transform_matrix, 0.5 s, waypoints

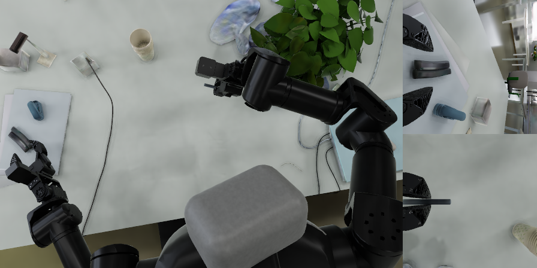R 478 -61 124, 23 26 -94, 92 -37 12, 9. L 399 625 63, 75 52 -40, 57 -82 0, 60. Camera 156 48 1130, 17 -3 -98, -18 -98 0
right matrix: 0.314 0.922 0.227 0.478 0.893 -0.368 0.260 -0.061 0.323 0.121 -0.938 0.124; gripper: 0.009
left matrix: 0.331 0.572 0.751 0.399 0.232 -0.820 0.523 0.625 0.915 0.001 -0.404 0.063; gripper: 0.060

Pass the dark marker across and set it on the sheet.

right matrix: -0.036 0.988 0.152 0.423 0.869 -0.044 0.493 0.050 0.494 0.150 -0.857 0.159; gripper: 0.000
left gripper: 0.061
